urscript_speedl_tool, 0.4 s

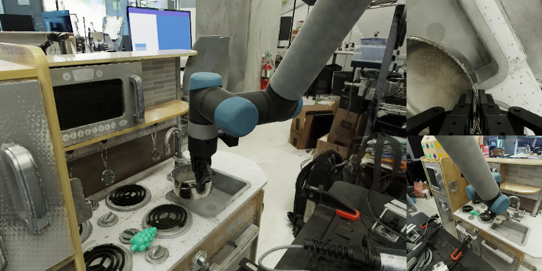R 1 390 642, -3 100 7, 38 8 -92, 5. Camera 478, 1 36 93, 100 -2 0

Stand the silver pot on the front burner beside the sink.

speedl(in_tool([-0.039, 0.031, -0.002, 0.00, -0.09, -0.98]), a=5)
rq_move(255)
